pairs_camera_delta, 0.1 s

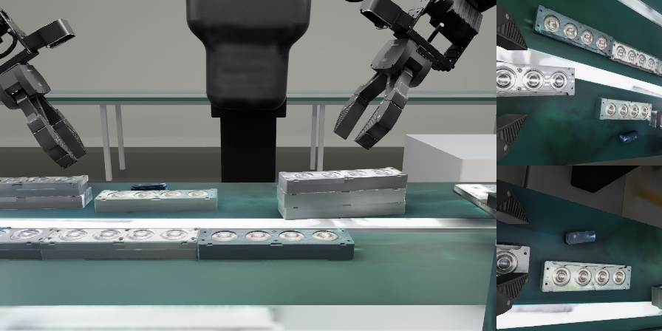R -314 -13 742, 50 83 27, 14 23 -96, 64. L 165 -41 672, -54 84 11, -17 -24 96, 82. Camera 241, 0 -97 -24

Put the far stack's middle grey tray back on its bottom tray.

R: position x=-59 y=+2 z=-21 rotation rx=+0.6 ry=+3.3 rz=-1.4 grip=+9 | L: position x=+0 y=+0 z=+0 grip=-1
